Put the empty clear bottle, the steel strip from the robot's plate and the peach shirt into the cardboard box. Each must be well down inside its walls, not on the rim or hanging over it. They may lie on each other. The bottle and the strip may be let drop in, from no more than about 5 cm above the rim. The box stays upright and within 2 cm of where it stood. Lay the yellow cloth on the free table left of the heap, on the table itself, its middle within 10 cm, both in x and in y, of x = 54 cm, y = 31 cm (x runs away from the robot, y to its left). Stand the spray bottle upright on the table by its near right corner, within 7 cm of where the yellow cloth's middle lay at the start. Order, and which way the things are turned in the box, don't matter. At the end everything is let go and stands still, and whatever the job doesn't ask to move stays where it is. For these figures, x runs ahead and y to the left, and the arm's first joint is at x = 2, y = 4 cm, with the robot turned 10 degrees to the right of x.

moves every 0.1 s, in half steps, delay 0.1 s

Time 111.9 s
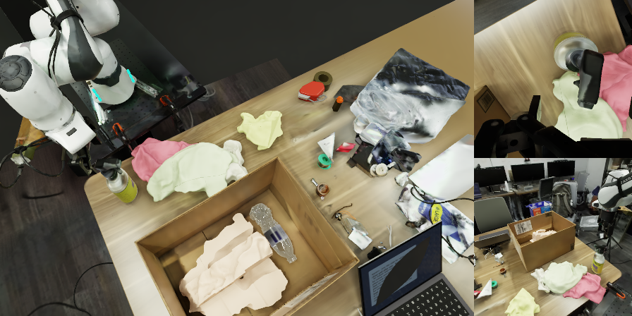C563 R402691343501600500491500600083e368579447

R496496501
hold
hold
hold
hold
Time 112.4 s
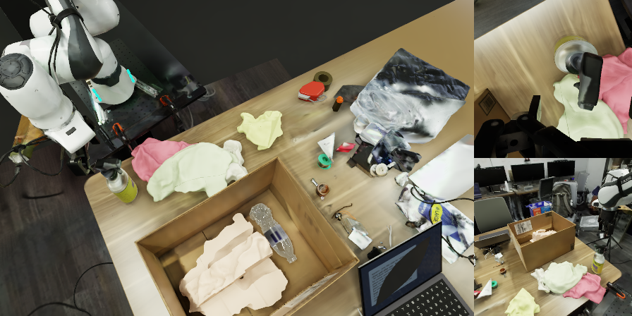C563 R401690342500600500492500600083e368579448

hold
hold
hold
hold
hold
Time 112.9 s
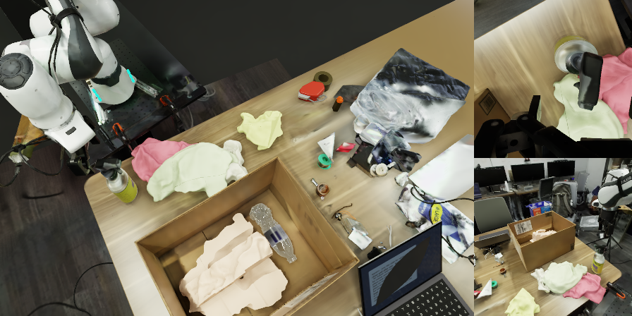C563 R401690342500600500492500600083e368579448

hold
hold
hold
hold
hold
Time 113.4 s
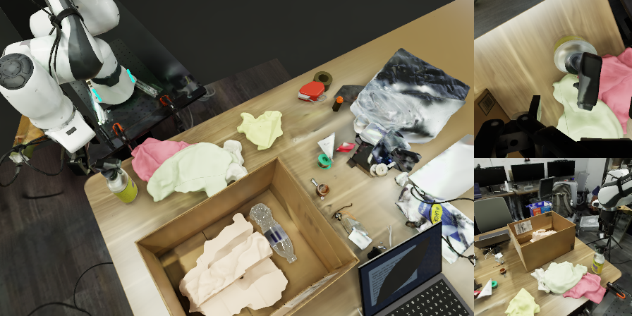C563 R401690343500600500492500600083e368579448

done
